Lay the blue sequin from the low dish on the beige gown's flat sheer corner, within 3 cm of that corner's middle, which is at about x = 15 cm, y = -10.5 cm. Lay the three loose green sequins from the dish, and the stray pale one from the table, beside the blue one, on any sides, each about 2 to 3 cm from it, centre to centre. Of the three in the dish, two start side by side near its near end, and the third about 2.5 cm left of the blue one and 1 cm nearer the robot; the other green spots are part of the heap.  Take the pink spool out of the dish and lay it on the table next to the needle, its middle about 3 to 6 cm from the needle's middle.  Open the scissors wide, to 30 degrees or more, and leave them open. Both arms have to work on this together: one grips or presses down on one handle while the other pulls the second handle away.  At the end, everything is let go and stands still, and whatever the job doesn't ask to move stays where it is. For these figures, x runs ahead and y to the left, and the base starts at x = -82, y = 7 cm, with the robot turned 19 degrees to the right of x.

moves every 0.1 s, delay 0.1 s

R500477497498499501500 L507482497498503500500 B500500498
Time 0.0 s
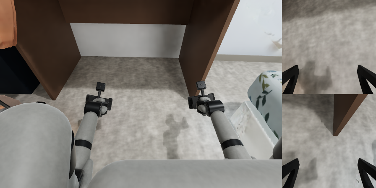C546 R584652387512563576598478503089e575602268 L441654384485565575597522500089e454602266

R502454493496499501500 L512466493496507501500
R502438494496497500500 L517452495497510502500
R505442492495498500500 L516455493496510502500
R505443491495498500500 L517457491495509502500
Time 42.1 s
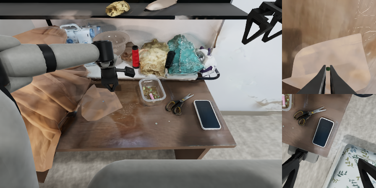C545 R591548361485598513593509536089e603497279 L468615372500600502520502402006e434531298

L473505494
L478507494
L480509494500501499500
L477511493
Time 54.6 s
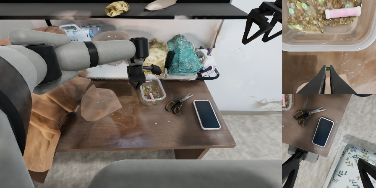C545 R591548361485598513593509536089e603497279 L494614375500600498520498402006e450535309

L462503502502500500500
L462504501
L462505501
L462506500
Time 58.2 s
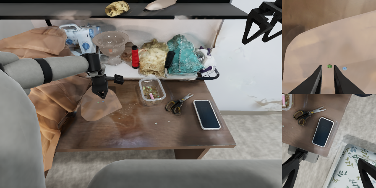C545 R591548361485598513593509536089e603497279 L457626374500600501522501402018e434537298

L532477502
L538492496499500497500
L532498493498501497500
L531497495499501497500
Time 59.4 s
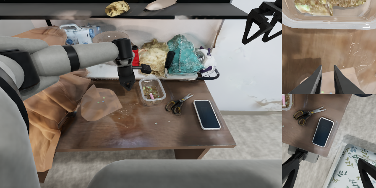C545 R591548361485598513593509536089e603497279 L491614376507600504520503402018e444536306

L533498497499499498500
L539497497
L527498497
L524500497
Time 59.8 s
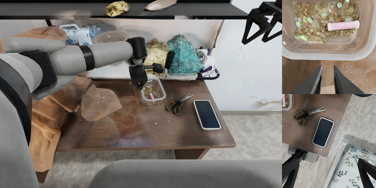C545 R591548361485598513593509536089e603497279 L504613376510599504520502402018e450538309

L524501499
L526501499
L527499497
L518501499
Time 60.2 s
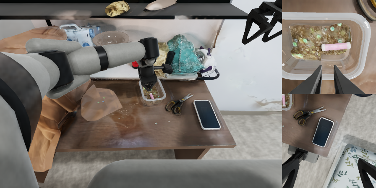C545 R591548361485598513593509536089e603497279 L514614375511599503520501402018e457540312

L512504499
L508505499
L506504499
L506503499
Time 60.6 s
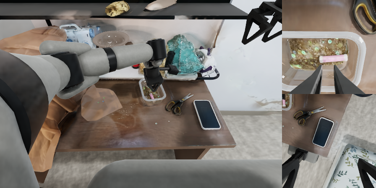C545 R591548361485598513593509536089e603497279 L519616375511599503520501402018e461542313

L506503499
L505503500
L505502500
L503501499
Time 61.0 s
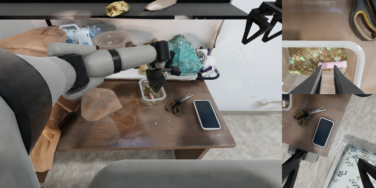C545 R591548361485598513593509536089e603497279 L522617375511599503520501402018e464543314

hold
L498500499
L498499500
L498499500
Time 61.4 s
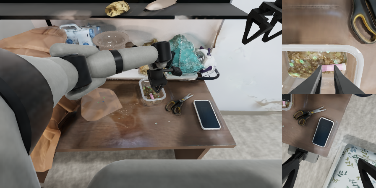C545 R591548361485598513593509536089e603497279 L523617375511599503520501402018e465543314

hold
L501502500
L502504500
L503505500
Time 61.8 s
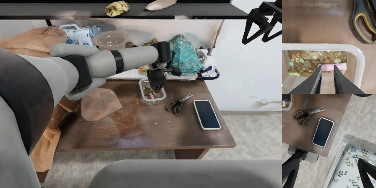C545 R591548361485598513593509536089e603497279 L523618375510599503521501402018e465543314

L503505500
L504506501
L504505501
L504505500
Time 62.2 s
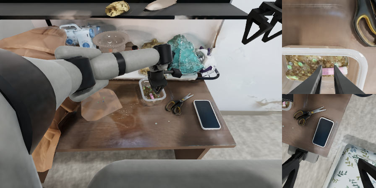C545 R591548361485598513593509536089e603497279 L523620375510599503522501402018e466545314

L505505501
L506505501
L505505501
L505505501
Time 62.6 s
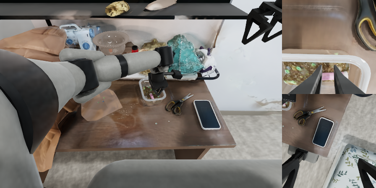C545 R591548361485598513593509536089e603497279 L524623376509600503522501402018e468546314

L503504501
L503505500
L502506500
L502505500
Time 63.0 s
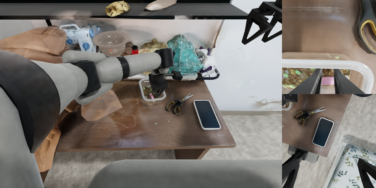C545 R591548361485598513593509536089e603497279 L525624376509600503522501402018e469547314

L502504500
L502503501
L502503500
L502502500
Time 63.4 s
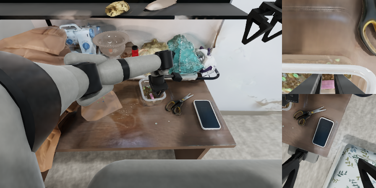C545 R591548361485598513593509536089e603497279 L525626376509600503522501402018e469548314

L502501501
L502501501
L502502500
L502501500
